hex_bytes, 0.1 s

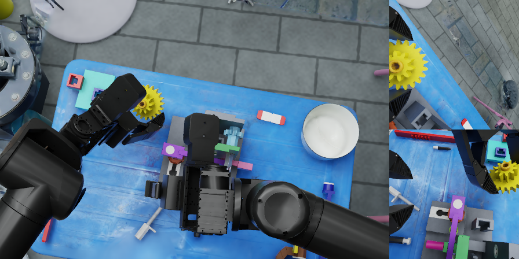R -54 957 91, -36 92 15, 93 36 -3, 37. L -92 1002 265, 46 75 47, 64 9 -77, 69. Camera 1089, 0 98 21, 100 0 0

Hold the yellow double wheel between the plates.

8D78017838CF8656949A586D8697838459A37E0B41
